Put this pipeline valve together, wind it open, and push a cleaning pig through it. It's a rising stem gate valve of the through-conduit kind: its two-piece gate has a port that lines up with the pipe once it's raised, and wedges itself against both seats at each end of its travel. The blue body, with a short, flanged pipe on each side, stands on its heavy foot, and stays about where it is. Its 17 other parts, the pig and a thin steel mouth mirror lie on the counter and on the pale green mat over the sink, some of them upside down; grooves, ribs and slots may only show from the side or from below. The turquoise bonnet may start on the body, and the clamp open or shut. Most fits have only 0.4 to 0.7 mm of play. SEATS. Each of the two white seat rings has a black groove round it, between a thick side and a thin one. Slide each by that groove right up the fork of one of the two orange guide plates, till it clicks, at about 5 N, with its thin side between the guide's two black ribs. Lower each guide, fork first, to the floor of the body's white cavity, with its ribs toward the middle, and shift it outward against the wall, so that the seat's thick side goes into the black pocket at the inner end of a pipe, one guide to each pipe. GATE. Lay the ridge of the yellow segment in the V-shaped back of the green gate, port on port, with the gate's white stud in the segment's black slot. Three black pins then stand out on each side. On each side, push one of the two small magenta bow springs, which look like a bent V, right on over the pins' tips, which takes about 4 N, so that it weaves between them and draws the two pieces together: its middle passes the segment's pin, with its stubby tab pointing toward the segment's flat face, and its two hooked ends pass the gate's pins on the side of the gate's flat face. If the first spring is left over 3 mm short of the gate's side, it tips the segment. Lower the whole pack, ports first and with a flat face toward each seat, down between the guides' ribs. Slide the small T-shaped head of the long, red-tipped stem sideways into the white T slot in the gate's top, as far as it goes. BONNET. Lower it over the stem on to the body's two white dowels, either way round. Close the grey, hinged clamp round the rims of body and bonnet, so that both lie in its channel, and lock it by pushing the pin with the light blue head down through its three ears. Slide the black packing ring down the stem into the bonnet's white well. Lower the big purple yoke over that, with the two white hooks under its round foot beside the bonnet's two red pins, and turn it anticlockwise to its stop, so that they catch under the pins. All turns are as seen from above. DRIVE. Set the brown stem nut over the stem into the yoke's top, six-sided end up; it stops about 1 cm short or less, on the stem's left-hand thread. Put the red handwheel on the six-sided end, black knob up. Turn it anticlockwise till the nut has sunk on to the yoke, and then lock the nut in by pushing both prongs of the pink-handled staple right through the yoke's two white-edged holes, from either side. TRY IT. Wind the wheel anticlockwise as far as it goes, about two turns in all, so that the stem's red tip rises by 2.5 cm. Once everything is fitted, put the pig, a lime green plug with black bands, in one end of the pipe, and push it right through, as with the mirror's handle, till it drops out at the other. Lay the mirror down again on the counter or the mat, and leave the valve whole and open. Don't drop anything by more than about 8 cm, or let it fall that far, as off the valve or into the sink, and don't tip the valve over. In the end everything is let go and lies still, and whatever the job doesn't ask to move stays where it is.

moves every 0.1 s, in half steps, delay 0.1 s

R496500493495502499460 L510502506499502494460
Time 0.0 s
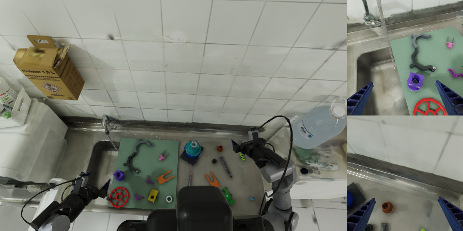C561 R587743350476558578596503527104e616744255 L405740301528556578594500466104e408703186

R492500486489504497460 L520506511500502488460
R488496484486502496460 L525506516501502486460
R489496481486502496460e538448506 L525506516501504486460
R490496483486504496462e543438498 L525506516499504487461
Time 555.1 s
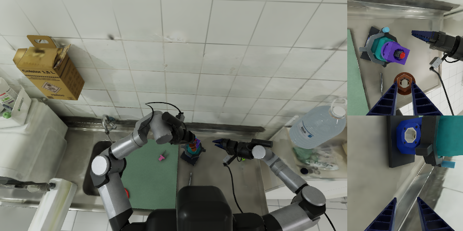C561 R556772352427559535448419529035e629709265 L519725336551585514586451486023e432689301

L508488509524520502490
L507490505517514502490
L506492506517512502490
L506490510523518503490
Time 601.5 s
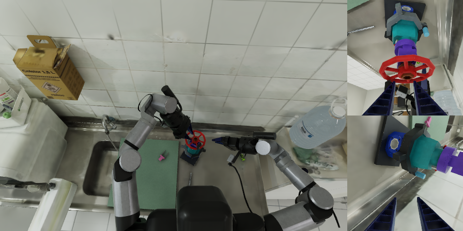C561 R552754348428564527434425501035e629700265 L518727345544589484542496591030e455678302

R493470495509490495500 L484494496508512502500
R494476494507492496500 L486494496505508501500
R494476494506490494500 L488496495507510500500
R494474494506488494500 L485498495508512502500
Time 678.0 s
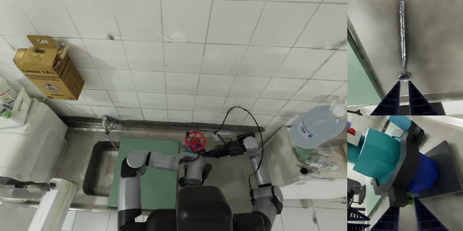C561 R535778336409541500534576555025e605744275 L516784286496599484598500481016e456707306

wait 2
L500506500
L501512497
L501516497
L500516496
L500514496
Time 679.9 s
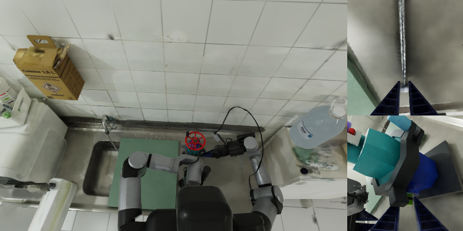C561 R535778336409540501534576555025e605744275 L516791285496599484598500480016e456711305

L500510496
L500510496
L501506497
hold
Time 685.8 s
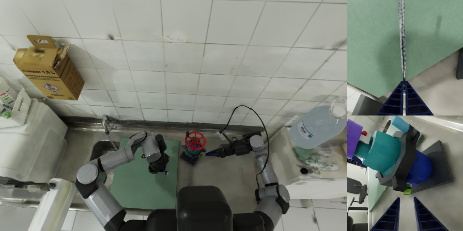C561 R542774336409540501534576555025e610739275 L481770313513599489569499573006e413698291

L505520520500478500495
L504516516500482500495
L508516514500486500495
L508518514500486500495
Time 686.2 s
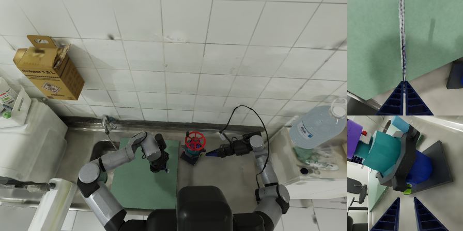C561 R542774336409540501534576555025e610739275 L482774316514599491559499581006e414699292

L509518511500486500495
L508516509500488500495
L508514509500490500495
L506514510500490500495
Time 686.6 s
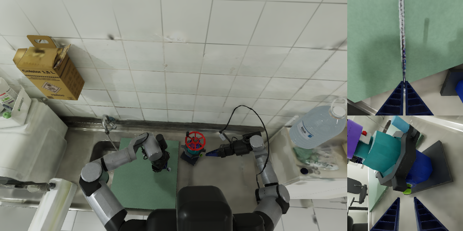C561 R542774336409540501534576555025e610739275 L484777318515599492551499586006e415701293

L505510509500492500495
L506510506498494501495
L507508505500494500495
L506508506500494500495
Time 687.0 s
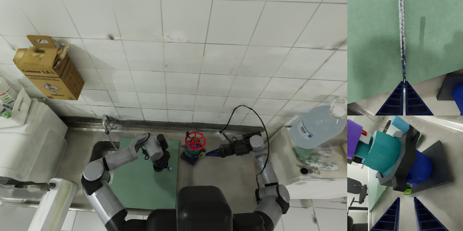C561 R542774336409540501534576555025e610739275 L485779319515599492547500588006e416702293

L505508504500494500495
L505508504
L505506504501496502495
L505506504
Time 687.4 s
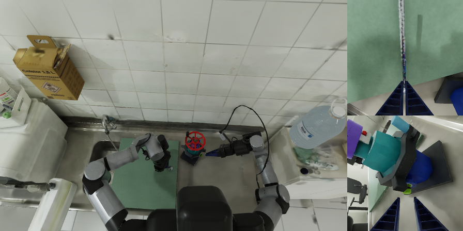C561 R542774336409540501534576555025e610739275 L486781320515599493544500590006e417703294

L506504503500496500495
L505502504
L505504504500496500495
L505506504
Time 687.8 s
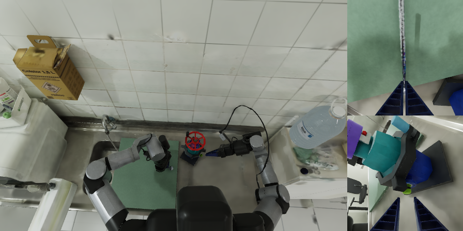C561 R542774336409540501534576555025e610739275 L487782320515599493542500591006e418704294

L505506504500496500495
L503504505
L505504504502496499495
L505506504502494499495
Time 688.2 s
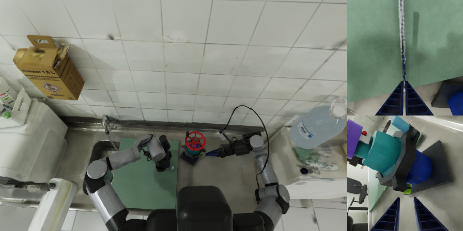C561 R542774336409540501534576555025e610739275 L487783321515599494539500592006e418704295

L503506501
hold
hold
hold
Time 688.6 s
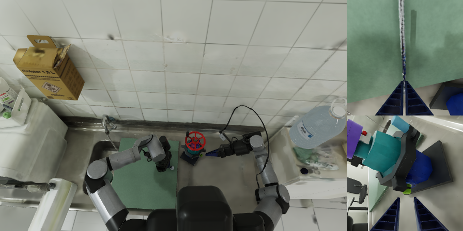C561 R542774336409540501534576555025e610739275 L488784321516599494538499592006e418705295

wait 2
L501502502
L501506502
L500508500
L500508500
L500508500
L500508500
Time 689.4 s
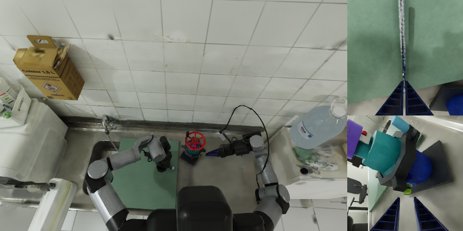C561 R542774336409540501534576555025e610739275 L488786321516599494538499593006e418706295

L500508500
L500508500
L498510501
L498510501
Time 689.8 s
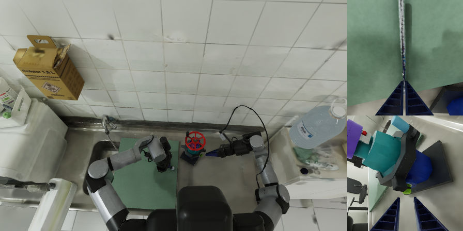C561 R542774336409540501534576555025e610739275 L488787321516599494538499593006e418706295

L500508500500498500495
L500508500
L499508498
L499504498
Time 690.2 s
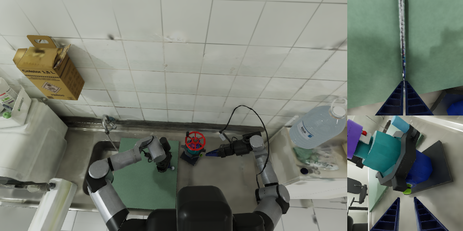C561 R542774336409540501534576555025e610739275 L488789321516599495537499593006e418707295

hold
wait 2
L500500500500500500514
L500500500500500500512
L500500500500500500509
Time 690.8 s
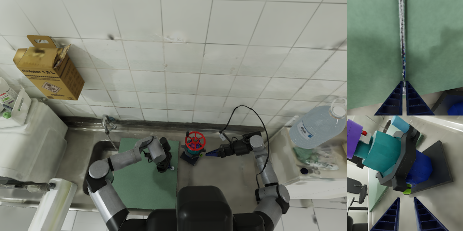C561 R542774336409540501534576555025e610739275 L488789321516599495537499593016e418707295

hold
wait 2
R499488494502500499491 L500496500
R498478489502498496491 L500490500
R497474486502498496495 L498486501
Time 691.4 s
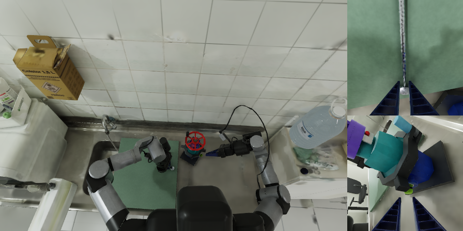C561 R542772335409542500535576556017e611738274 L488789321516599494537500593016e418707295

R497474486503500498500 L498486504
R497474486503500498500 L498486504
R499482491 L499488503
R497484490503498498500 L499488505
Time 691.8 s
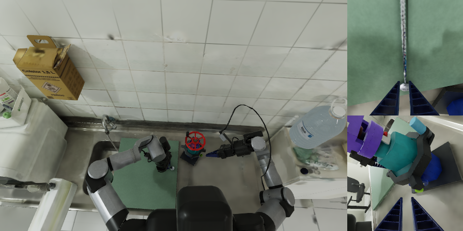C561 R542767333410543501536574557016e614737271 L488786321516599494537500593016e418706295

R495482487504498495500 L498486504
R494476485506498494500 L496482505
R494478485506498494500 L496482505
R493478483506498494500 L498482504
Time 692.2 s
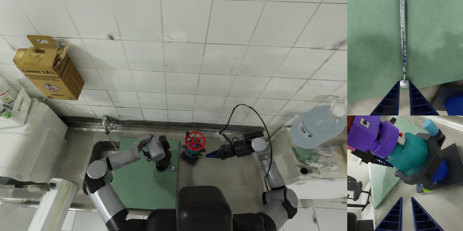C561 R540763330411546501537571560016e616735270 L487784322516599494537500593016e418705295

R495478482507498496500 L497482502
R496478484507498496500 L497482502
R493482483506498494500 L488484503
R487486482508496493500 L480484502
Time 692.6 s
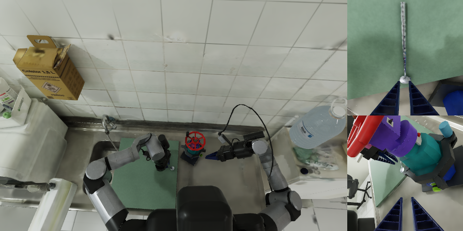C561 R539758327413549502538567564016e619733268 L486781322516599494537500593016e416703294

R486488480508496493500 L476484502
R486486480508498493500 L476484502501500497500
R486486480509498492500 L475486501
R486486480509496492500 L475486501
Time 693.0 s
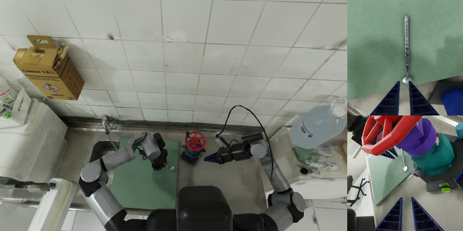C561 R536756323415553503540561569016e620731267 L481778322517598495537499593016e413701291

R491490484506498494500 L481488499
R488496486506498494500 L479494500
R485502486508498493500 L474500499e482508485
R483504482508496493500 L469502499e480508481
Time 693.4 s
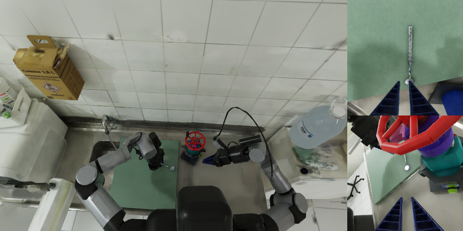C561 R533754320417556504541555572016e621730266 L476777322517598495537499593016e410700289

R483506482506496494500 L469500499499500498500
R482506485506498494500 L470500501
R482504485508498493500 L470500504
R481504483508496493500 L470500501
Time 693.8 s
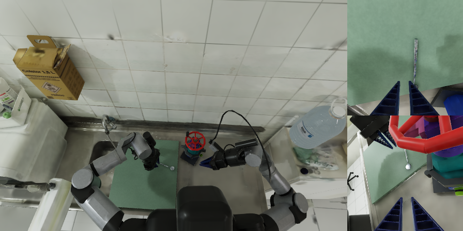C561 R529755316420560506542550576016e621730266 L470777322517598494538499593016e407701286

R490502490504498495500e495506503 L482500501
R489506493504498495500 L482502501
R482510492506498494500 L478506501
R477514488508496493500 L470508501
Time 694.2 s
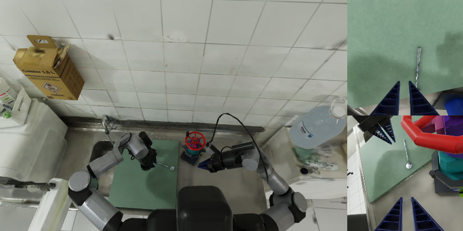C561 R526757315422563507543545578016e621731267 L466778322517598494538499593016e404700283

R477514488509496495500 L470508501
R478512490507496496500 L470506501
R478512490506496494500 L470506501
R478512490508498493500 L470508501
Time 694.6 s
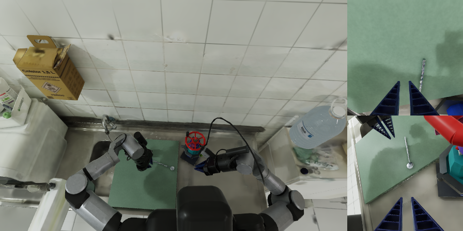C561 R522759313425566508543539581016e619732268 L460780321517598494538499592016e402700280

R485508490505498497500 L479504500
R484510493505498497500 L484502500501498502500
R480516498506498494500 L484502500
R475518493506496494500 L481504499
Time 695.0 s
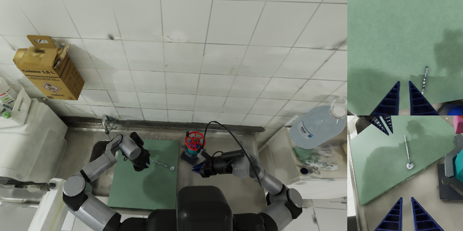C561 R519762312427568510543534583016e618732270 L457780321517598494537499593016e400699278

R476518495506496494500 L481504499
R478518494506496494500 L479502500499498503500
R478518494506498494500 L479502500
R478518494506498494500 L479504500e493508492
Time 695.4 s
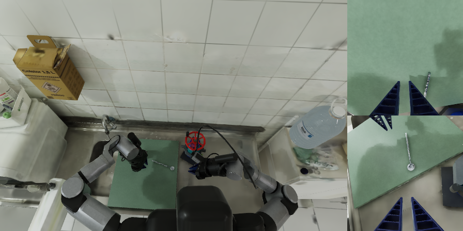C561 R514766311430570512543528586016e614734273 L453781321516599494537499593016e399699277

R477518497506496494500 L487504501e496508493
R478518501506496494500 L496500500
R476518502506498494500
R478520501506498494500
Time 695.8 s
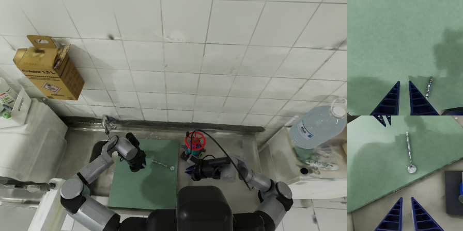C561 R510769311432572514543522588016e610736276 L452782321516599494537500593016e399700276

R478520501506496494500
R479518503506498494500
R479518503506498494500
R477518504506498494500
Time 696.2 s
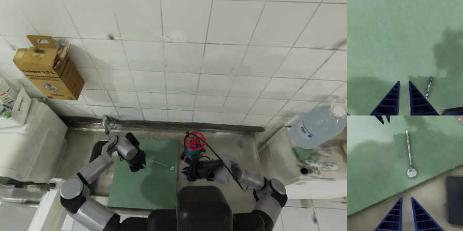C561 R505773312435574516541516590016e606738279 L452782321516599494537500593016e399700276

R477516508506498494500
R480514509506498494500
R483514510506498494500
R482514508504498495500
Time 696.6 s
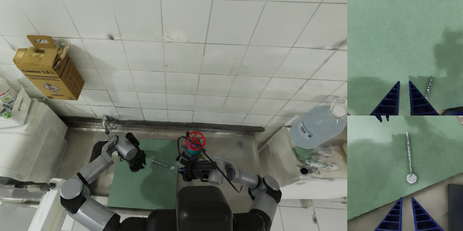C561 R501776314438576519540511591016e601740282 L452782321516599494537500593016e399700276

R483512507504498495500
R485510506
R487508505503500498500
R490508506503500498500
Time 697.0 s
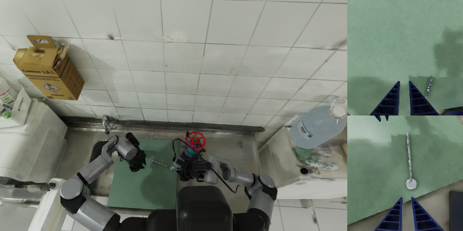C561 R498778315439577520540507591016e597741284 L452782321516599494537500593016e399700276

R495506503
R494504506502500496500
R492504507
R490504506502498499500
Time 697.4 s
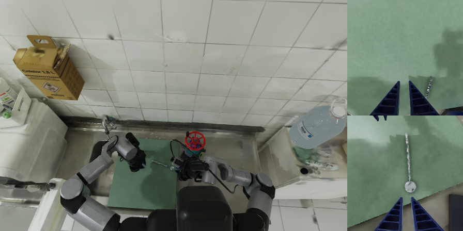C561 R496779316440577521539505592016e595741285 L452782321516599494537500593016e399700276

R492506507503498498500
R492504507
R493502504
R494502506501500497500
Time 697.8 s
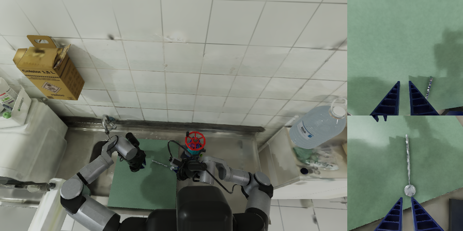C561 R495780317441578522539504592016e593741286 L452782321516599494537500593016e399700276

R494502506
R496504505503500498500
R496504505
R494502501
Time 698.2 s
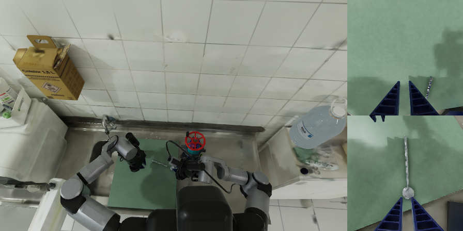C561 R494780318442578523538502592016e592741287 L452782321516599494537500593016e399700276

R494502506502500499500
R494504506
R493504504501500497500
R494502506
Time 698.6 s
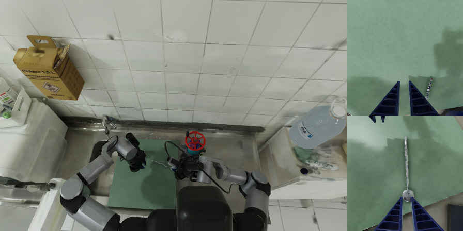C561 R493781318443579523538501593016e591741288 L452782321516599494537500593016e399700276

R496500505
hold
hold
hold
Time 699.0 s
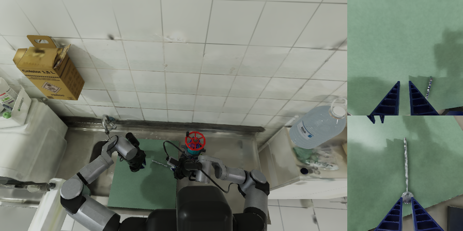C561 R492781319443579523538500592016e589741288 L452782321516599494537500593016e399700276

hold
R493514504502498499500
R488524507
R489522504
R490518503
R490514503
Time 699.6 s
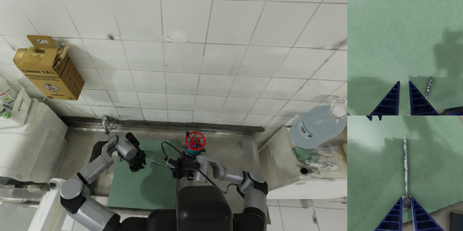C561 R490785320443579523537499593016e588742288 L452782321516599494537500593016e399700276

R492514502
R492512502
R496508500
R496506500
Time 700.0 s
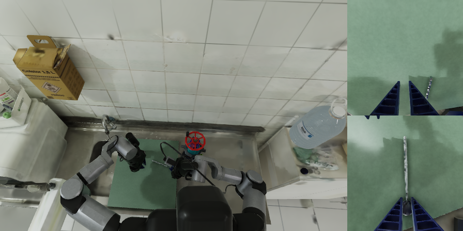C561 R489787321443579523537499593016e586743288 L452782321516599494537500593016e399700276

R494508501
R492510502
R497506502
hold
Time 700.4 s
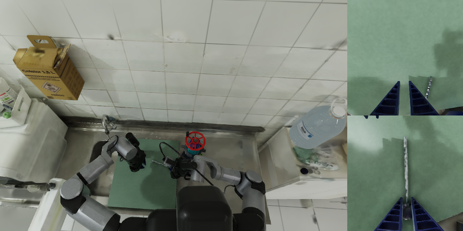C561 R488788321443579523537499593016e586744288 L452782321516599494537500593016e399700276

hold
R500500500499500503484
R500500500499498503484
R502500499500500500495
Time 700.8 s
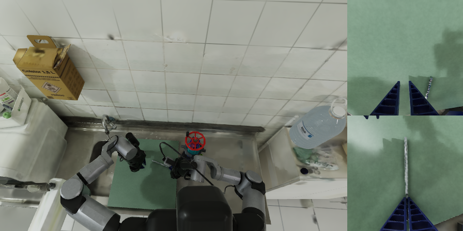C561 R487788321442578523536500593006e586744288 L452782321516599494537500593016e399700276

hold
hold
hold
hold
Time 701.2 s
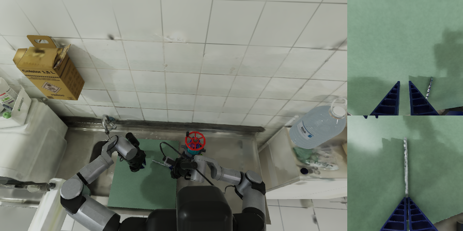C561 R488788321443579523537500593005e586743288 L452782321516599494537500593016e399700276

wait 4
R498488501
R499474503
R504458500500500500496
R509452492496498498496
R531446470489494493496
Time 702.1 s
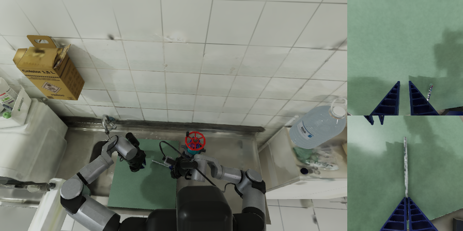C561 R489782319443580521536501593006e587740290 L452782321516599494537500593016e399700276

R551442452482492489496
R556450456483494491496
R552460466485496495496
R553466467485498495495
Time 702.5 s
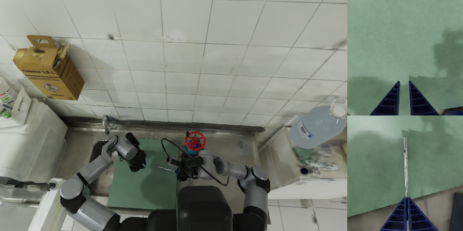C561 R499773309448585506531512594006e590735292 L452782321516599494537500593016e399700276

R530478485494500497495
R534484487493500500495
R552484475486500499495e550474487
R565482472483500498495e559466482
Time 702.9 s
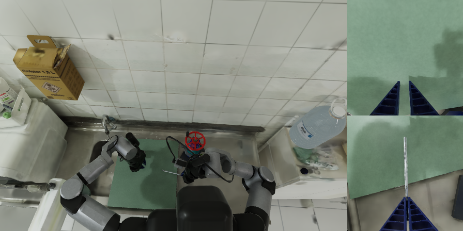C561 R508769304450586498530520593006e597731291 L452782321516599494537500593016e399700276

R539488487493500500495
R539492492492502502495
R556492484488502503495
R570492485485504502495
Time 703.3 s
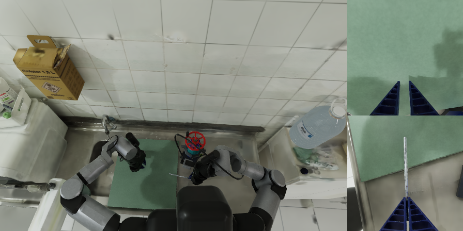C561 R519767300449586491530528591006e606727287 L452782321516599494537500593016e399700276

R542494490491502501495e539480475
R543498498492506502495e542480469
R560500496490506506495
R574504497487508505495
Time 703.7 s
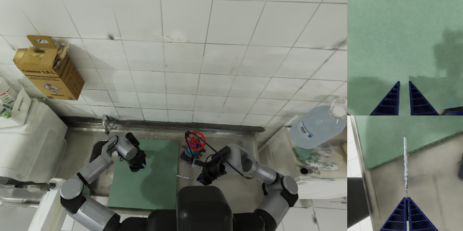C561 R530766298447583485531536588006e616724278 L452782321516599494537500593016e399700276

R571506503488510507495
R570510510489512509495
R572512514490514510495
R543506510494510506495
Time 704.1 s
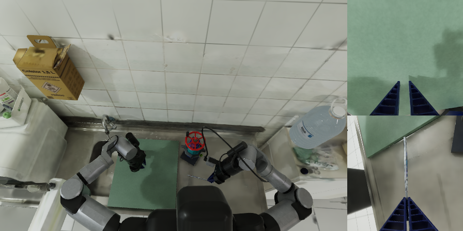C561 R544768298440578482533545583006e624723267 L452782321516599494537500593016e399700276

R540510518496512505495
R552514526498514508495
R565522532496518509495
R539512519497512506495
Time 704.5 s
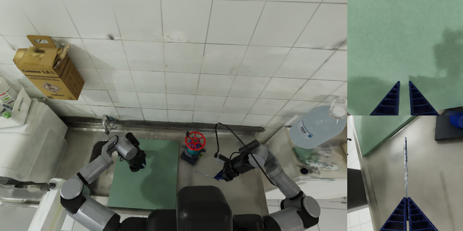C561 R554771302435575485537548579006e628722260 L452782321516599494537500593016e399700276

R531514530500512507495
R533516541502514508495
R534518543501516509495
R526514533501512506495
